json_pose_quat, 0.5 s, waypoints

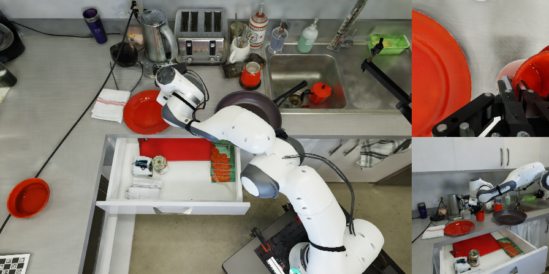R 851 5 272, 26 -30 -92, -48 -87 14, 8. Camera 205 344 1286, 37 -27 -89, -59 -81 0
{"arm": {"position": [0.851, 0.005, 0.272], "rotation": [0.116, 0.952, -0.232, 0.163], "gripper": 0.008}}

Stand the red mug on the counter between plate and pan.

{"arm": {"position": [0.856, 0.006, 0.276], "rotation": [0.099, 0.957, -0.228, 0.150], "gripper": 0.000}}
